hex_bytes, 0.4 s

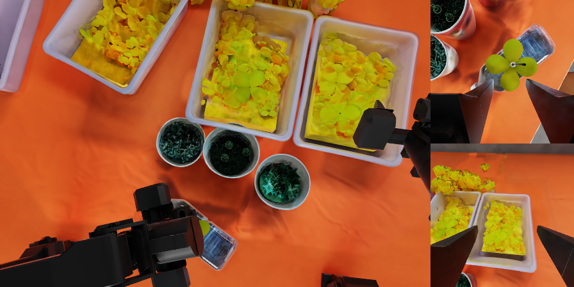R 321 555 153, 8 65 75, 99 1 -12, 85. L -68 705 -55, 28 96 6, 25 -1 -97, 46. Camera 842, 1 99 17, 100 -1 0

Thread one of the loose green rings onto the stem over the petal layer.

80080080080080080003681E80177E800800800763
